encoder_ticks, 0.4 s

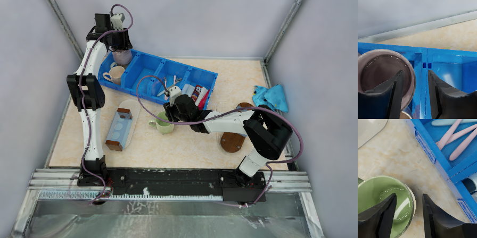R joints 51 92 46 16 10 8, 293 17 99, 66 55 -51, 62 -78 -5, 36. L joints 0 140 139 -34 18 2, 642 245 189, 77 -33 -54, -29 -94 15, 32. Camera -184 -14 874, 49 -1 -87, 1 -100 2
2628,3099,2573,2225,2162,2141,36,2044,3637,3634,1660,2256,2069,32

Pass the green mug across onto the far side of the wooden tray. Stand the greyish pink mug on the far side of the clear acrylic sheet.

2621,3113,2552,2260,2170,2153,37,2042,3639,3614,1684,2259,2065,32
